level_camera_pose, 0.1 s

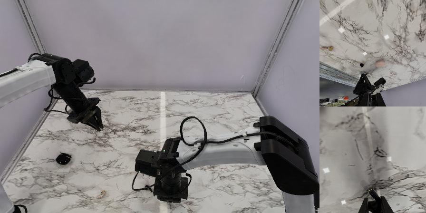R 47 649 277, 5 100 -2, 99 -5 -13, 17. L -201 483 446, 43 90 -10, 47 -13 87, 11. Camera 673, 1 66 75, 100 -2 0
R512662319505600498599495487017 L450621362543590490547487587011

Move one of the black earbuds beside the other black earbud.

R510664319502600499599498484014
